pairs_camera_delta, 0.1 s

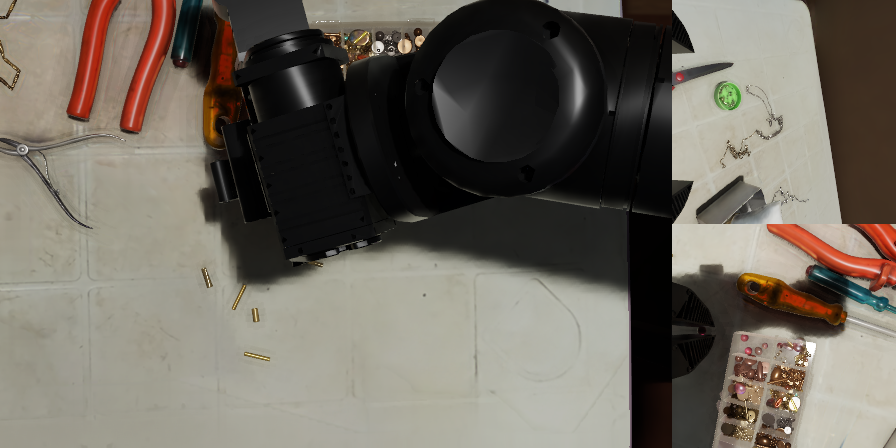R -27 -36 680, -8 0 100, 96 -26 8, 6. L -390 -165 538, 16 -79 59, 96 27 10, 94. Camera 727, 9 1 -100

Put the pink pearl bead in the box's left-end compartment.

R: position x=+0 y=-36 z=+2 rotation rx=+0.2 ry=-0.5 rz=+3.6 grip=-6
